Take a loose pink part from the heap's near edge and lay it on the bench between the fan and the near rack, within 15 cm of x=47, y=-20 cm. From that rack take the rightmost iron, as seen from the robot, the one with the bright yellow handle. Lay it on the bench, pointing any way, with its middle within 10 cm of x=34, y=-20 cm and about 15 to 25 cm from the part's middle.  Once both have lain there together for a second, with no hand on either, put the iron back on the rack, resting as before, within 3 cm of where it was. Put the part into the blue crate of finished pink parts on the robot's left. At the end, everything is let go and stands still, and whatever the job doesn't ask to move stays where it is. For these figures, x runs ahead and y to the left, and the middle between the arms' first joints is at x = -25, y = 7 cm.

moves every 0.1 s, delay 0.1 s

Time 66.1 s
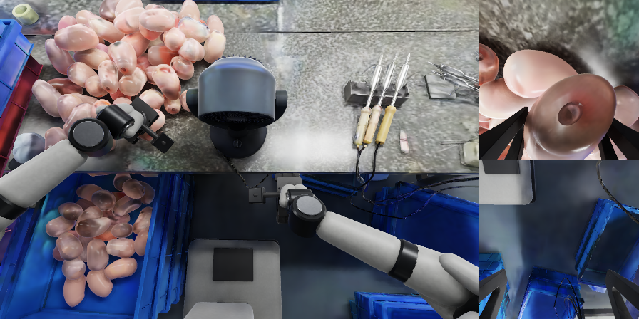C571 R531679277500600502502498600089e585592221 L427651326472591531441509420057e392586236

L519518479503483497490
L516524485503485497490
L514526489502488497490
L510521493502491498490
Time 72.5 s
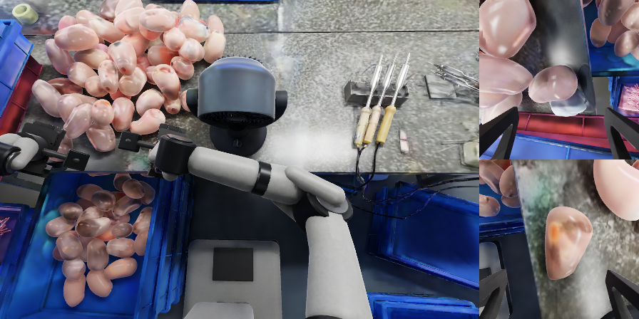C571 R444654307459587526520481596089e536611262 L376641304468591526471517406075e385569204

R494498504 L493498498
R495499505500502501500e496494501 L493498498
R495499505e496493501 L493499499
R495496505501501501500 L493499499
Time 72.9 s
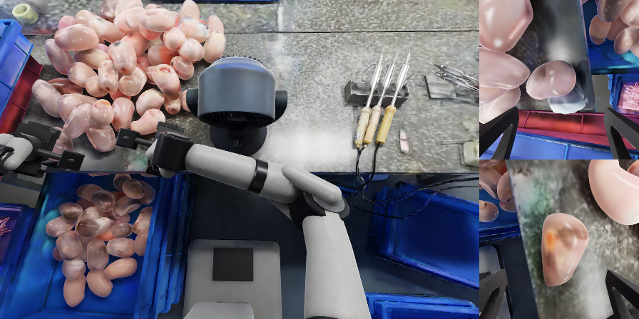C571 R443654309458587526522482596089e535610263 L373640304468591526471517406075e385569203

R495498504 L494499498
R496499505501501501500 L494499498
R497499503 L496499499
R498499501 L498499499
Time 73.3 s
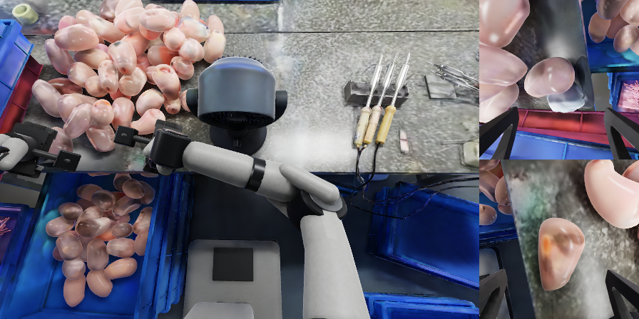C571 R441654310458586527523482596089e533609263 L371640304468591526471517406075e385569203

hold
hold
hold
hold
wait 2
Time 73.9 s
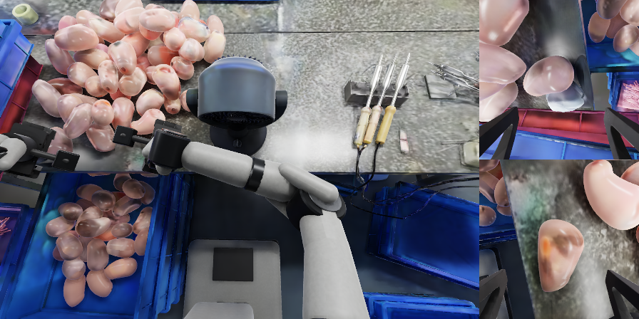C571 R441653310458586528523481595089e533609263 L371640303468591526472517406075e385569203

hold
R498508503
R495515505500498500500
R494527506499497500490
R493532505498497500490
R493530505498498500495
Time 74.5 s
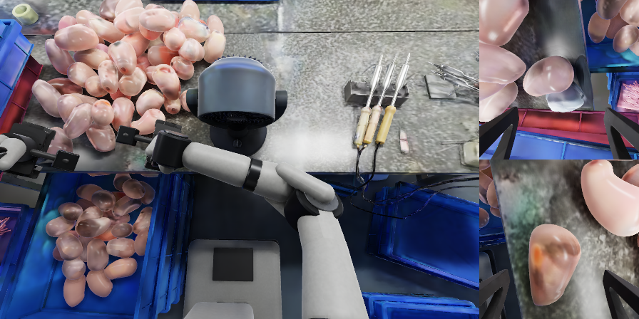C571 R439660314456585528522479595081e532610263 L371640303469591526472517406075e385569203

R493528502
R494522501
R495518500
R497511499
